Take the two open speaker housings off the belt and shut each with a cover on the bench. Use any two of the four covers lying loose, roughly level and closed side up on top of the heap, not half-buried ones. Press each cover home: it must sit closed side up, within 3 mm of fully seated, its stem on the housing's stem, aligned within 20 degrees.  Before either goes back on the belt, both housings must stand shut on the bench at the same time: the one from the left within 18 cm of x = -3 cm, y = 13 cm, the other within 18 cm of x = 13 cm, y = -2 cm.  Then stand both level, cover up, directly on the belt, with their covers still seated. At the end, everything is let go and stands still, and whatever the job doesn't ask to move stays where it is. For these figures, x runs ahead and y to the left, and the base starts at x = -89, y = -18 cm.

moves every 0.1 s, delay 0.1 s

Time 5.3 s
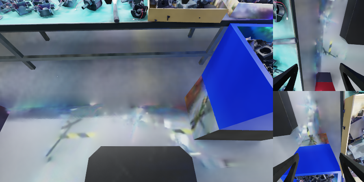C559 R537546364499600500513500599079e584489306 L478546363500600500509500400080e431489306

B521504500
B521504500
B521504500
B521504500
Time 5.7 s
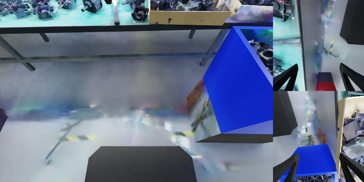C560 R538546364499600500513500599079e584489306 L479547364500600500509500400080e431490306

B521504500
B521504500
B521504501
B521504500
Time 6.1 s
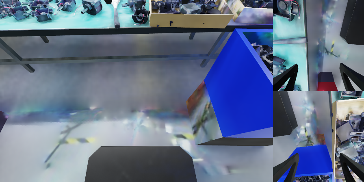C559 R536546366499600500511500599079e583489308 L477546364500600500511500401080e430489307

B520504500
B520504500
B520504500
B521504500
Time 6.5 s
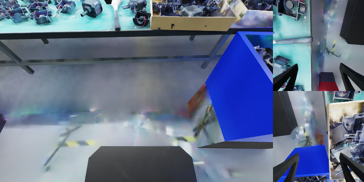C559 R537546360499600500512500599079e584489302 L478546359500600500510500401080e431489301

B521504500
B521504500
B521504500
B521504500
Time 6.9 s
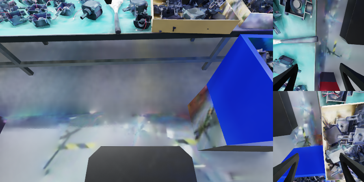C560 R534547363499600500511500599079e581490305 L475547361500600500511500401080e429490304

B521504500
B521504500
B521504500
B521504500
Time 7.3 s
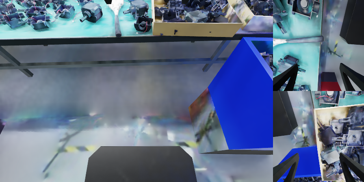C560 R536545364499600500512500599079e583488306 L477546363500600500511500401080e431488305

B521504500
B521504500
B521504500
B521504500
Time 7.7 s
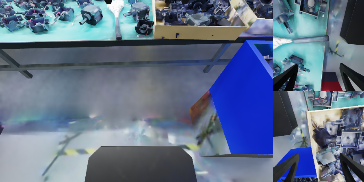C559 R536547362499600500514500599079e582490303 L477547362500600500508500400080e429490305

B521504500
B521504500
B521504500
B521504500
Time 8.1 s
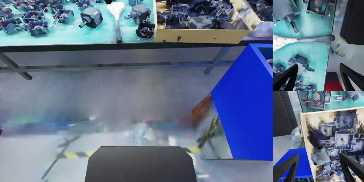C560 R539547363499600500513500599079e585490305 L480548362500600500510500400080e432490305

B521504500
B521504500
B521504500
B520504500
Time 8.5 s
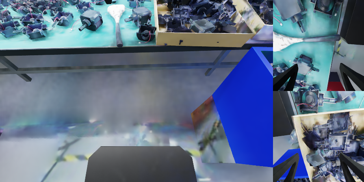C559 R539546365499600500512500599079e585489307 L480546363500600500510500401080e433489306

B520504500
B520504500
B521504501
B521504500
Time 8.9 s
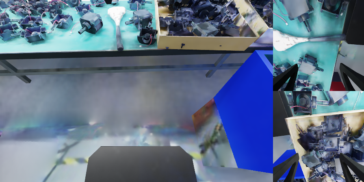C560 R538546369499600500513500599079e584489311 L479546369500600500509500400080e432489312

B521504500
B521504500
B521504500
B521504500
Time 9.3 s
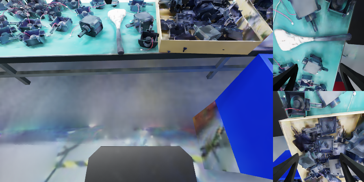C559 R538544363499600500513500599079e585487305 L479544363500600500509500400080e432487306

B521504500
B521504500
B521504500
B521504500
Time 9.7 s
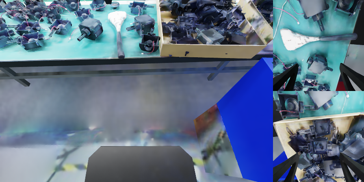C559 R537546365499600500512500599079e584489307 L478546364500600500510500401080e431489306

B521504500
B521504500
B521504500
B521504500
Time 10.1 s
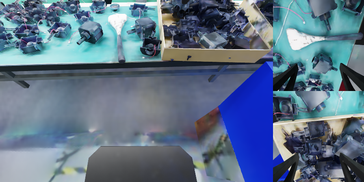C560 R538546368499600500512500599079e585489310 L479546366500600500510500401080e432489309

B521504500
B521504500
B521504500
B521504500
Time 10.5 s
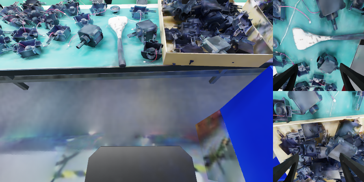C560 R539543361499600500513500599079e585486302 L480544360500600500509500400080e432487303

B521504500
B521504500
B521504500
B521504500
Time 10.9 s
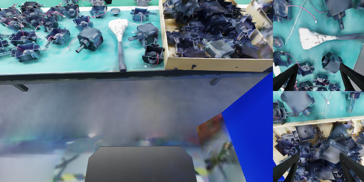C560 R540547367499600500512500599079e587490309 L481547366500600500510500400080e434490308

B521504500
B521504500
B521504500
B521504500
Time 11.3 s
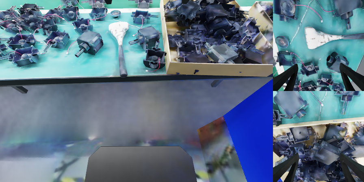C560 R536546362499600500513500599079e582489304 L477546362500600500509500400080e429489304

B520504500
B520504500
B520504500
B521504500
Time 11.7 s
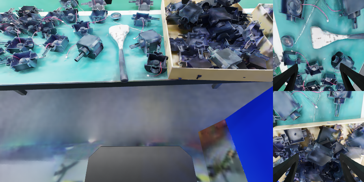C560 R535545366499600500513500599079e582488308 L476545365500600500509500400080e429488308

B521504500
B521504500
B521504500
B521504501
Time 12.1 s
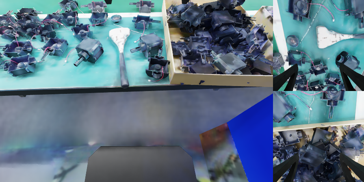C560 R541544362499600500513500599079e587487303 L482544361500600500509500400080e435487304

B521504500
B516503500
B511502500
B506502500
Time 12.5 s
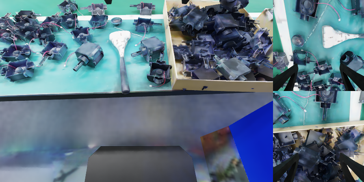C559 R537545365499600500512500599079e584488307 L478545364500600500510500400080e431488306

hold
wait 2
B506504500
B510506500
B514509500
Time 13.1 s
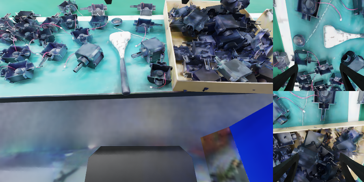C559 R537545365499600500512500599079e584488307 L478545364500600500510500400080e431488307

B517511500
B518511500
B519512500
B518511500
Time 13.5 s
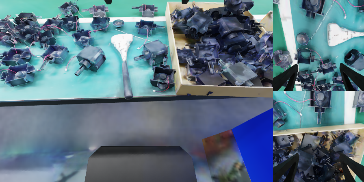C560 R541545365499600500513500599079e587488307 L482545364500600500509500400080e434488307

B518512500
B518512500
B518512500
B518511500
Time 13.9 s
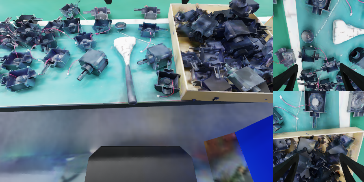C560 R537548363499600500513500599079e583491305 L478549362500600500509500400080e430492305

B518511500
B518511500
B518511500
B518512500
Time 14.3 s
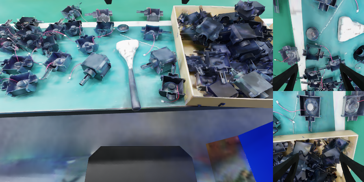C560 R537544364499600500512500599079e584487307 L478544363500600500511500401080e431487305

B518512500
B518512500
B518512500
B518511500
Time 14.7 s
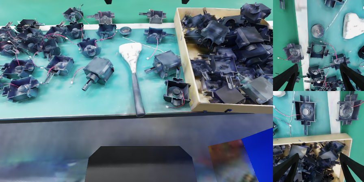C559 R539545366499600500513500599079e585488308 L480545365500600500509500400080e432488308

B518511500
B518511500
B518511500
B518512500
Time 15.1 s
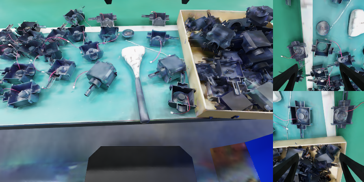C560 R538545366499600500513500599079e584488307 L479546365500600500509500400080e431488308

B518512500
B518512500
B518512500
B518511500
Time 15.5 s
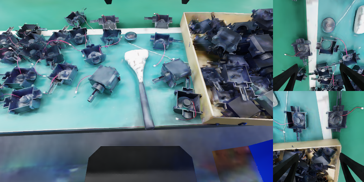C560 R536545364499600500513500599079e582488306 L477545364500600500510500400080e429488306

B518511501
B518511500
B518511500
B518512500
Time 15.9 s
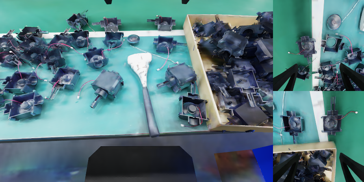C560 R541546363499600500514500599079e587489305 L482546363500600500509500400080e434489306

B518512500
B518512500
B518512500
B518511500
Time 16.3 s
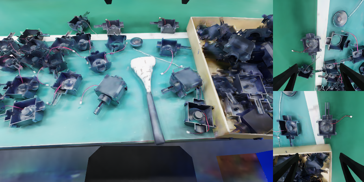C559 R537545365499600500512500599079e584488307 L478545364500600500510500401080e431488306

B518511500
B518511500
B514509500
B510506500
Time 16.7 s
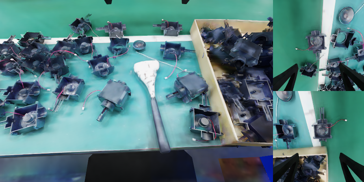C560 R540547366499600500512500599079e586490308 L480548365500600500510500400080e433491308

B506504500
hold
hold
hold
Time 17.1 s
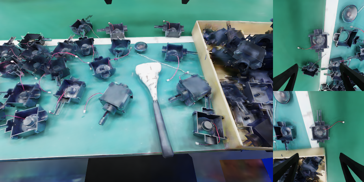C560 R539548365499600500513500599079e585491307 L480548365500600500510500400080e433491307

hold
R499507501500499500500 L500507501500499500500
R498515502 L501515501500498500500
R499521503500498500500 L501521500499497500500
R498526502e488501504 L501526498498497500500e508498502
R498523503499499500500e485496503 L501526497498498501500e511494501
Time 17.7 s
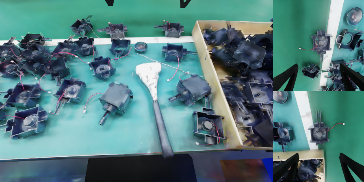C560 R538553366497600500510500599079e585493308 L481552366503600501514501401080e433492308

R503515503500499496500 L498518497499499504500
R501500505 L504502499
R501501505 L503501499
R500503505502499500500e493495500 L503504499501500500500e505495500
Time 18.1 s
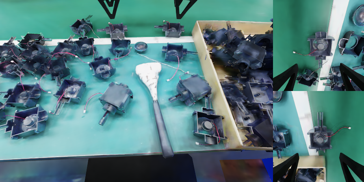C560 R538560366499600498509502600079e581493309 L480560366500600499517499401080e436492309

R499506504e492497501 L503506499e505496500
R503505503 L501506498500500502500
R501503504 L503505498
R501504504 L502506498499500500500
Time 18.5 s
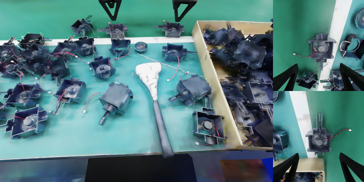C560 R538563367499600499507501600079e579493310 L481562366501600500519500402080e437492309

R500502503 L502506497
R500501502 L502503498
L501503498
L501503498
L501503498
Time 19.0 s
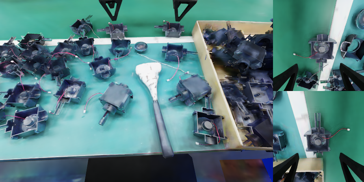C560 R538562367499600500508500600079e579493310 L481562366501600500519500402080e437492309

L502503498
L502502498
L501502498
L500502499
